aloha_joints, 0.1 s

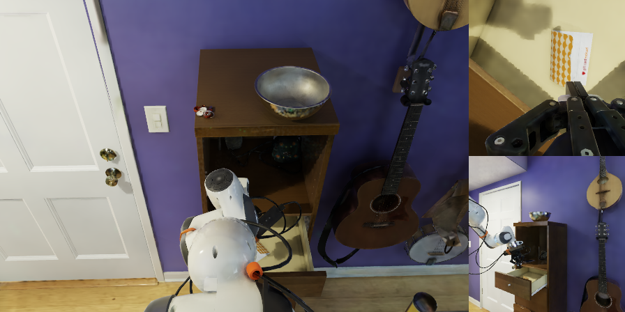R joints -21 -13 23 -145 -15 148 -26, 505 -21 231, 26 -22 -94, -60 73 -33, 3. Camera -207 2 1199, 74 2 -68, 3 -100 0
[-0.373, -0.232, 0.396, -2.535, -0.265, 2.576, -0.449, 0.03]

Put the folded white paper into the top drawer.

[-0.422, -0.197, 0.444, -2.552, -0.450, 2.621, -0.277, 0.50]
